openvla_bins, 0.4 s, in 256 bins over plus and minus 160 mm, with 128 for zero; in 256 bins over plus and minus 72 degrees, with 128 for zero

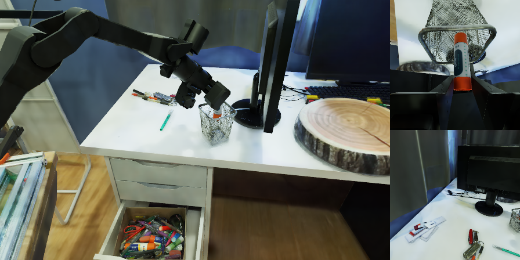R 70 -106 725, 62 33 71, -46 -58 67, 23. Camera 489, 1 -82 -57

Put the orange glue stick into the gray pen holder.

128 150 143 128 128 128 0
